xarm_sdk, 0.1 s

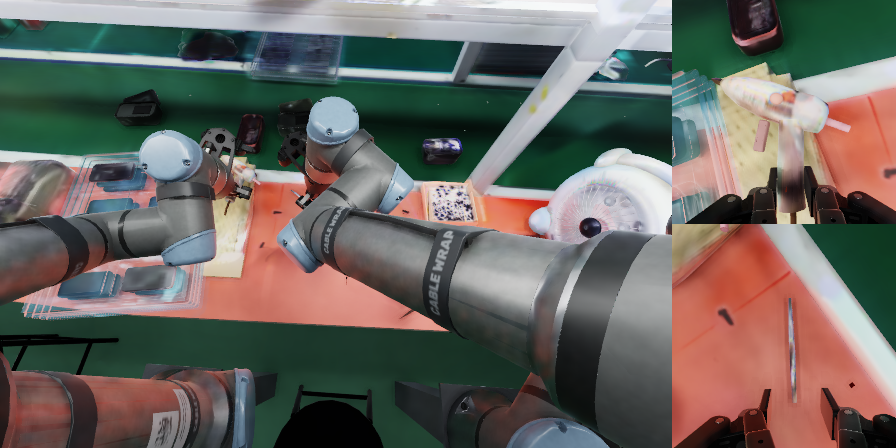R 470 54 53, 12 16 -98, 80 -60 0, 45. L 475 267 72, 38 12 -92, -20 -96 -20, 26. Camera 110 -25 673, 43 4 -90, 6 -100 -2
right.set_servo_cartesian([469.7, 53.5, 53.4, -180.0, -11.5, 53.2])
right.set_gripper_position(438)
left.set_servo_cartesian([475.3, 266.7, 72.3, -167.5, -20.2, -16.0])
left.set_gripper_position(254)

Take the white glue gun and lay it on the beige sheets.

right.set_servo_cartesian([473.1, 56.1, 35.8, -179.9, -11.6, 54.5])
right.set_gripper_position(436)
left.set_servo_cartesian([487.9, 279.4, 55.6, -167.4, -20.3, -14.9])
left.set_gripper_position(1)
